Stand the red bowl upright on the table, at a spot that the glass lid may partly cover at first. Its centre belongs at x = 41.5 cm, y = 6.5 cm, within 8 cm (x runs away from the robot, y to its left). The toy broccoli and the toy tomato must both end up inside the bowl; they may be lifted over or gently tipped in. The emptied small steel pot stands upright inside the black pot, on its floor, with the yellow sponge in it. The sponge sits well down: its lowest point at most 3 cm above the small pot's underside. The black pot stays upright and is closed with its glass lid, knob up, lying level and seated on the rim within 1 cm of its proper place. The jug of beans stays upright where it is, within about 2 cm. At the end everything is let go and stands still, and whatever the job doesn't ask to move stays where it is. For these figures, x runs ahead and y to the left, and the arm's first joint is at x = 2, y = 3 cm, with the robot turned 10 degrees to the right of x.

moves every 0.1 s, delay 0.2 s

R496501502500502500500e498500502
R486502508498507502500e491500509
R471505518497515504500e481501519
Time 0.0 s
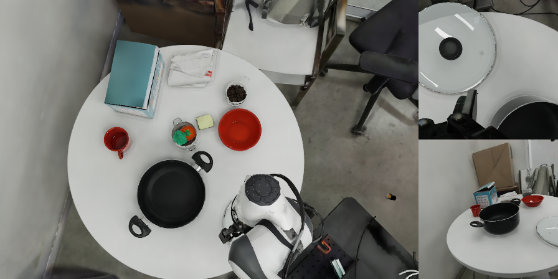C581 R524772228496595469413482454087e602667166

R453509533494525506500e469503532
R438514549492535507500e456507546
R427522566489543508500e445513558
R422532582486550508500e437521569
R421543595483555507500e433531577
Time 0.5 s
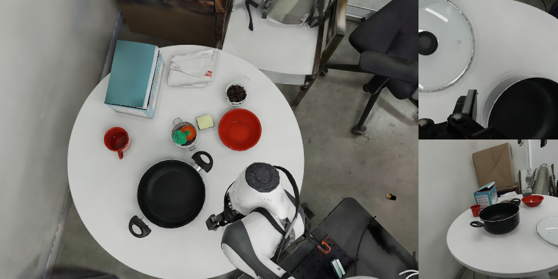C581 R512775235481593468406474478087e596668173

R426555607481560506500e432543581
R447543581486543504500e450536561
R454550585485544504500e453544561
R460557592483551504500e456552560
R466569604480559505500e456564563
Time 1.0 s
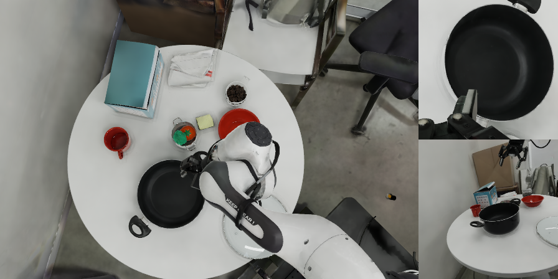C581 R489791265453584474416468544087e576678196

R479584608479561505500e458574565
R487566579485543503500e470559548
R495568573485542503500e475562543
R500566569485544503500e479562538
R506568568485546504500e482564535
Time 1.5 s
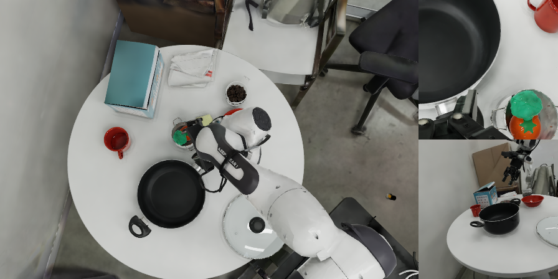C581 R483817296439579492464481591087e564697215

R512568560486541504500e485562531
R512558549489534503500e489555525
R507540537493524503500e493541517
R499519526496515503500e495526510
R494503519499509503500
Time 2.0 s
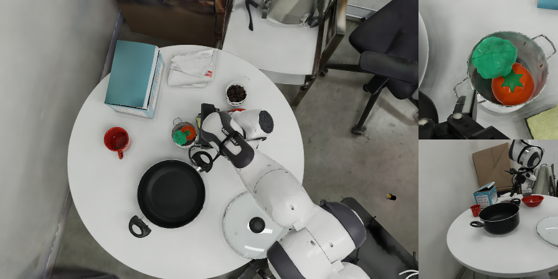C581 R490843314438578509512498599087e558715226

R493495515500506502500
R494494512501504502500
R495495510500504501500
R496497509500503501500
R497498507
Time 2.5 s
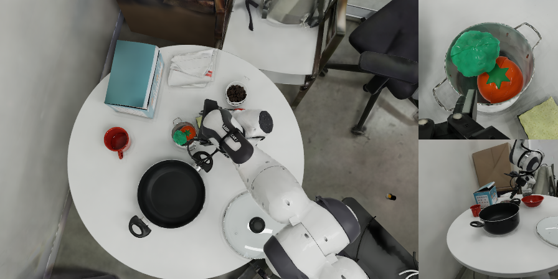C581 R490846317438577512520500598087e557720228

R498500505
R499501502
hold
hold
hold
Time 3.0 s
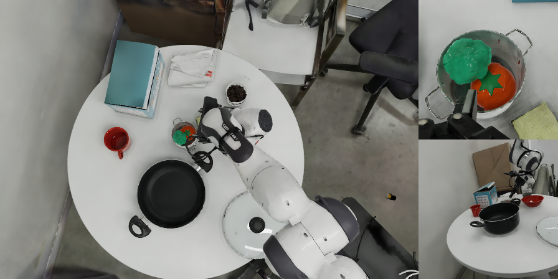C581 R489845319437577514522501597087e557721228

hold
hold
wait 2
R497505502500500500460
R493511504500500500460
R488516506500500500460
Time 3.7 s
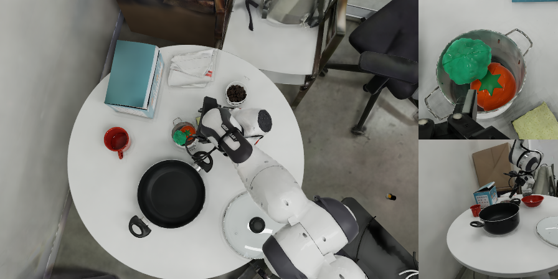C581 R489846319438577514522500597086e557722228

R484519507500500500460
R488515506500500500465
R488514506501500500475
R489512506501500500484
R488510506501500500494
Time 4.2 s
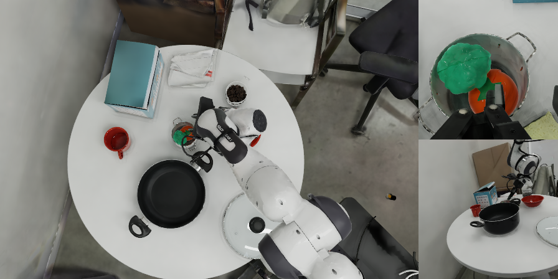C581 R485850320437577514523501597042e555726229

R491508505
R492507504
R493507504
R492507504
R492507504
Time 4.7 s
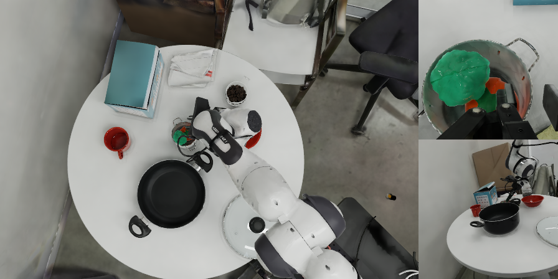C581 R481853321437577515523500597031e554731229

R492507503
R495506503
R497504503
R499503503
R500502502
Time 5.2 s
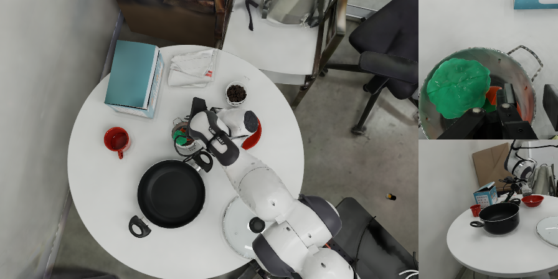C581 R479855322437576515523500597031e553734229

R501502502
R501502501
R501502501
hold
hold
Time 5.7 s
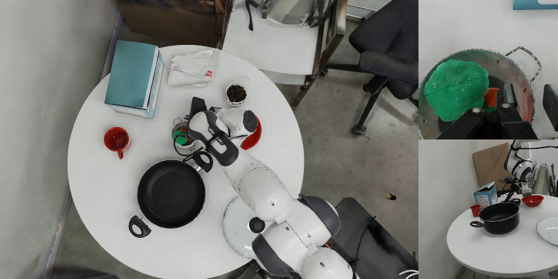C581 R478855322437576515523500597031e552735229

hold
hold
hold
R501499500499500500469
R501499500499500500469
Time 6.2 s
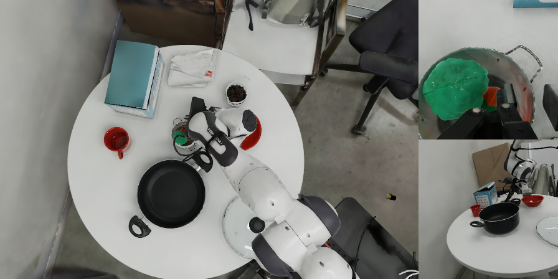C581 R478855322438577515523500597031e552735229

R500499500500500500471
R500499499500500500481
R500499499500499500491
R500499499500499500493
R500499499500499500493
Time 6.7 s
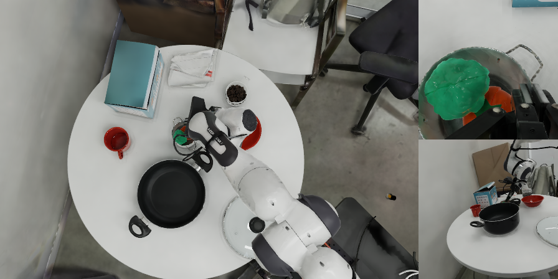C581 R479855322438577515523500597006e552735229

R500499499500500500493
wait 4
R498487499
R497474499
R495460499
R495450497
R499446493500496499493
R503447490501493498493
R509457488503486496493
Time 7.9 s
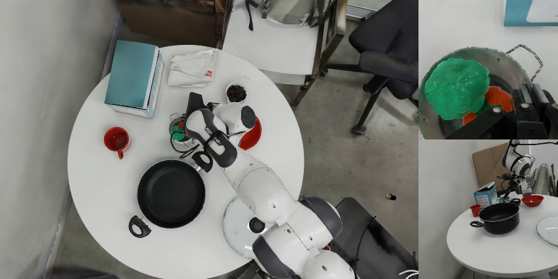C581 R476846325438576516522497597006e552731228

R514466488506482494493
R517477488508478493493
R518484488509476493493
R518488488510474493493
R517490489511474493493
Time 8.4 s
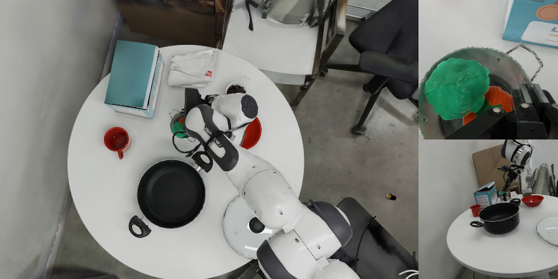C581 R478833326440579512505488599006e554721226

R517491490511474494493
R517492490511473494493
R517492491511473494493
R517492492511473494493
R517492492511473494493
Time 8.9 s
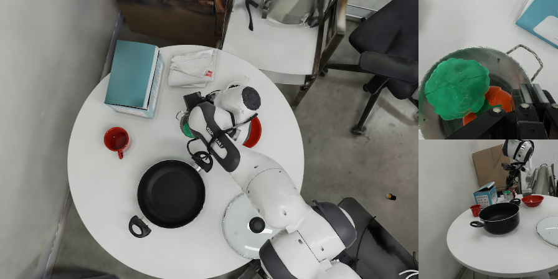C581 R484831325445583507473474593006e555719226

R517492492510473494493
R517492493510473494493
R517492493510474495493
R516492494511474495493
R516493493511473495493
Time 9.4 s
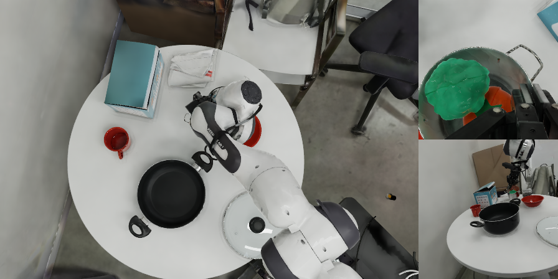C581 R489831326452588504443466575006e556718226

R517493493511473494493
R517493492511473494493
R518492492511473494493
R518492492511473494493
R518493491511473495493
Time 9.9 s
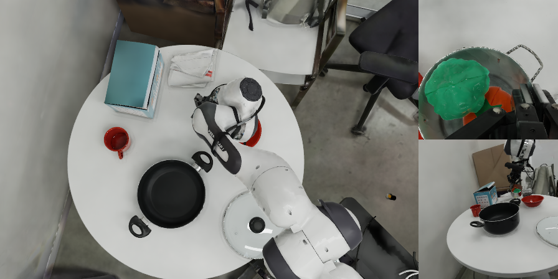C581 R494830327458591504421462548006e557717226

R518494491512473496493
R517495491513474498493
R517495491514474499493
R515496488514474501493
R514496486514473502493
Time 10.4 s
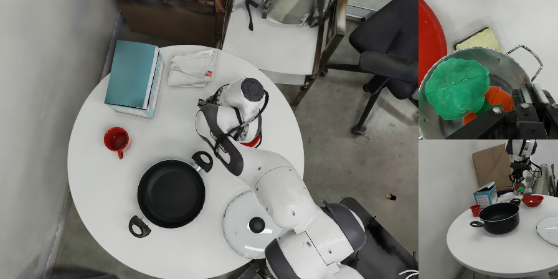C581 R499830326463593505408463515006e558714225

R513496484514474505493
R513496483514474507493
R512497482514475509493
R511497481514475511493
R510498480514476512493
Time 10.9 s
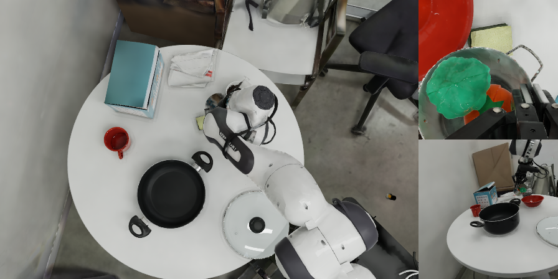C581 R504832324458591507411460479006e564711227

R509498479514477513493
R509498479514477513493
R509498479514477513493
R508498479514477513493
R507498479513477513493
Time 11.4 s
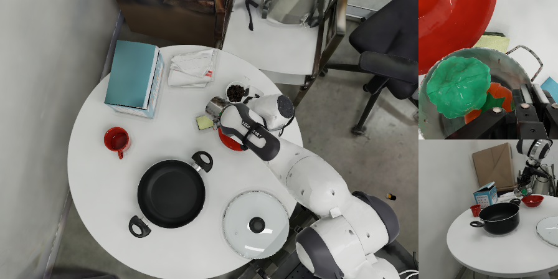C581 R507835319443582506428454448006e574709231

R506499478513476514493
R505500479513476514493
R505501481513479517493
R504502483512481519493
R505502487512486521493
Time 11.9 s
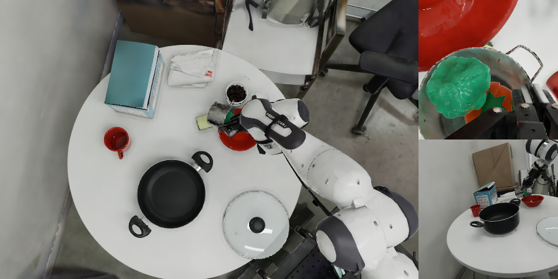C581 R511837313431573499453455424006e585709234

R506501490512490523493
R505500493511494524493
R505498494510497525493
R504497495509499526493
R503496497509500525493
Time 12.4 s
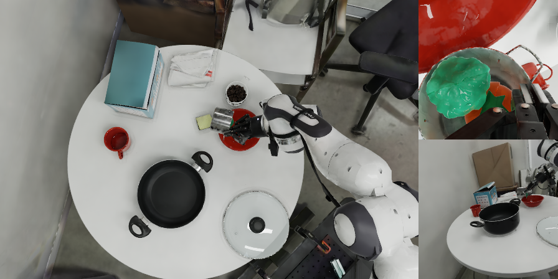C581 R515839309416555495476456413006e597715239

R500495499508500519493
R499494502508501519493
R498492503508501521493
R496491505507501517493
R499493506508502519493
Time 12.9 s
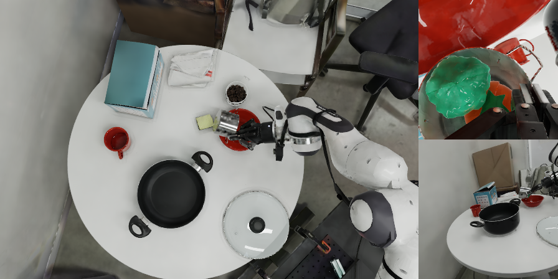C581 R518840306406534497488457410006e608723242

R501493506508502521493
R499493506507502517493
R498495507506503512493
R496494508505502508493
R494491507504502506493
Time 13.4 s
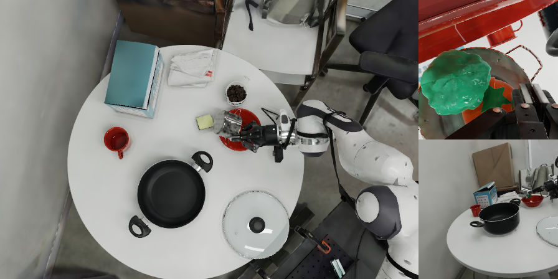C581 R520840305401517498495460409006e613731243

R493490507504501505493
R494491505504501504493
R496494504503501503493
R498498502502501502493
hold
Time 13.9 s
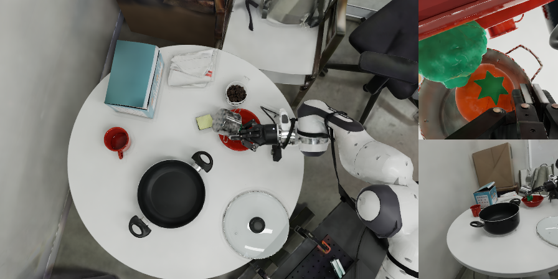C581 R519838306401512499496462407006e614733244

hold
hold
hold
hold
hold
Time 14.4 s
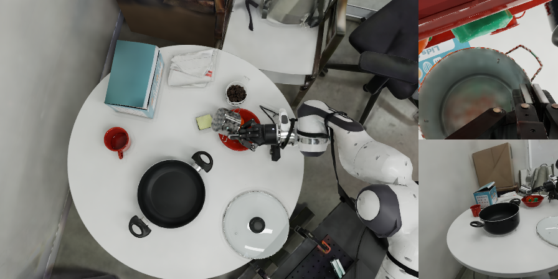C581 R519838307401511500496464407006e614734244

hold
hold
R498487500
R495474500
R492462497500499495493
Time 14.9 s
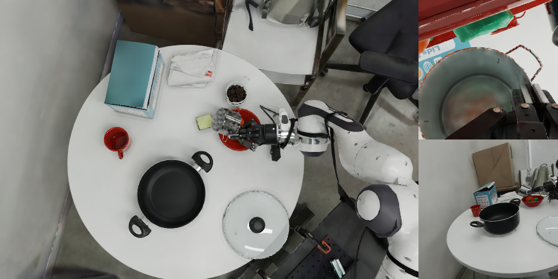C581 R519838307401511500496464407006e614733244

R490455491500498490493
R488455480500496482493
R486460472499496474493
R484470465500495469493
R484478461500495466493
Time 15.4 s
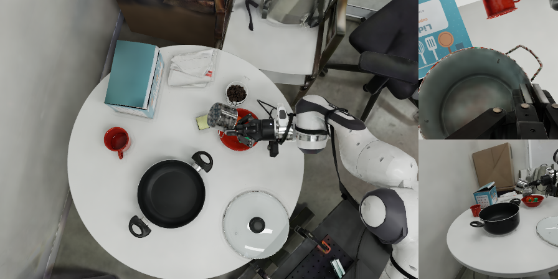C581 R514825308401514499496467406006e612724241

R487486460501495465493
R490491460501495465493
R494496462501495465493
R497498465502495465493
R498499468503496465493
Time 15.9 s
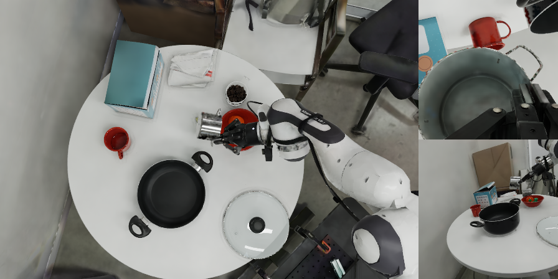C581 R504817298411546493493471405006e599702231

R498499470504496466493
R497498472504497467493
R497497474505497468493
R496496476506498468493
R495496478506498469493
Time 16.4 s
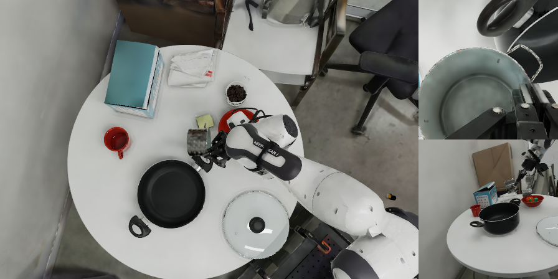C581 R497818285436575486492475403006e584692221

R494494480507499470493
R492493481508499471493
R490492482507498471493
R488491483506498472493
R486490485506498472493
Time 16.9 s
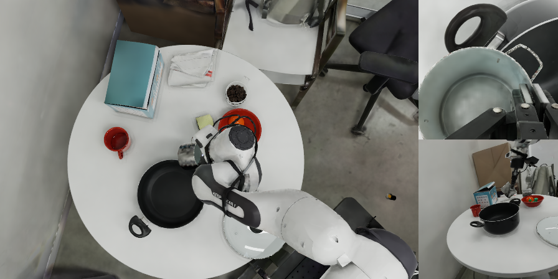C581 R492820274470594486492483402006e571689211

R485490487506498473493
R482493489507498473493
R480496490507497473493
R479498491507497473493
R477500491507497472493
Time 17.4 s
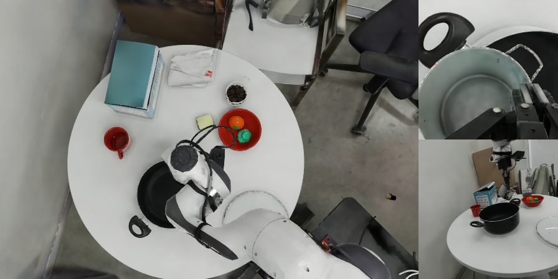C581 R488818263506599488495489401006e559690203

R476501492508497472493
R474502493509497473493
R472505494509496473493
R472508494509496473493
R474519498509497477493
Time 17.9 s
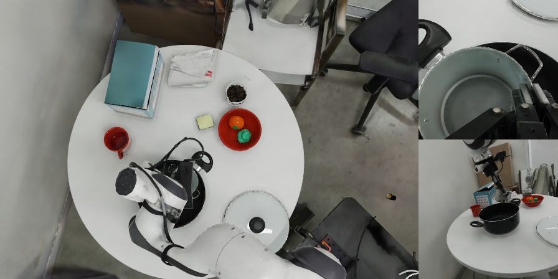C581 R482818253541591493500492400006e544702200

R476530502509498482493
R481536507508499488493
R485538511508500493493
R488534513508500497493
R489530513507501498493
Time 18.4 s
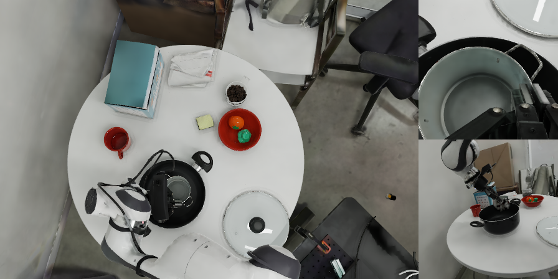C581 R477828248563578498504494400006e531725198

R490527511507501499493
R489527510507501500493
R490518509507501501493
R490517509507501501494
R490515509507501501494
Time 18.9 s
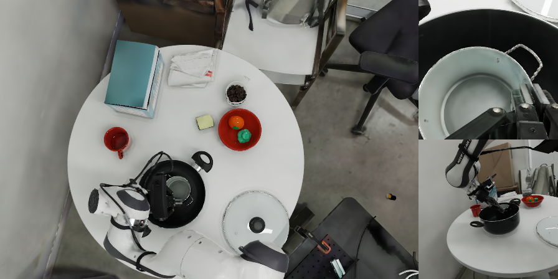C581 R477842248565576499505494400006e528739199

R489515510507501502494
R490511509506501502494
R490510509506501502493
R489508509506501502493
R489507509506501502494
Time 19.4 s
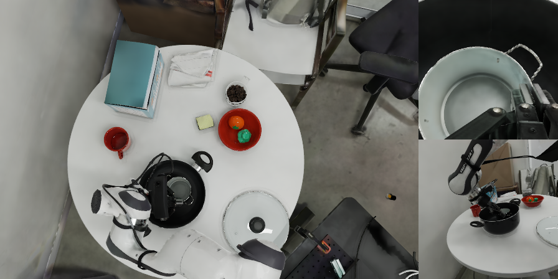C581 R477849248566575499505495400006e527746199

R490507509506501502493
R491507508506501502494
R491507508506502502493
R491505508506502502494
R491504507505501502493
